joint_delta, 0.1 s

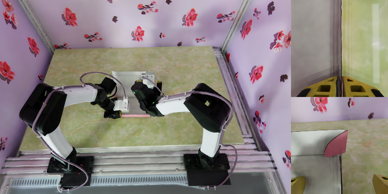R joints 51 103 51 22 52 24, 377 -57 131, 94 -9 -32, -8 -100 3, 77. L joints -29 98 52 -33 23 61, 244 99 21, -4 -41 -91, -100 3 3, 5. Camera -181 -34 848, 54 0 -84, -2 -100 -1

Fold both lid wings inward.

R503487502476502504501 L500500500500500500495
